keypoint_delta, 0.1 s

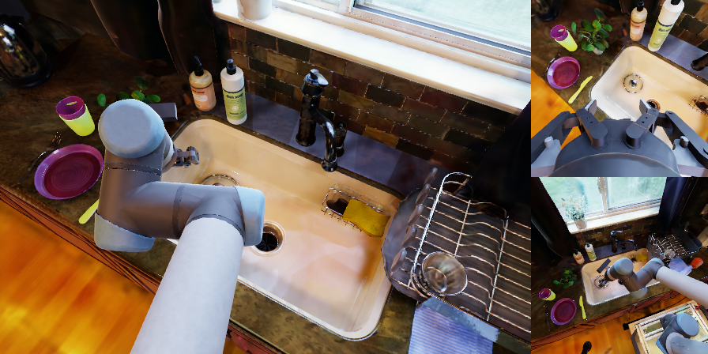R -220 585 410, -15 89 42, 98 9 16, 85. Camera 805, -1 84 54, 100 1 0

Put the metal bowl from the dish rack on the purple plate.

R572493472491503484499508489
